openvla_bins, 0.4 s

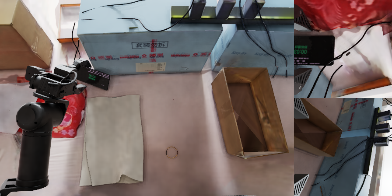R 480 51 501, -35 -48 81, 91 -39 16, 108. L -249 -90 808, 19 -16 97, 30 -93 -21, 79. Camera 762, 0 -36 -93

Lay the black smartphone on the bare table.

128 128 128 128 128 128 255 130 127 136 128 128 128 184
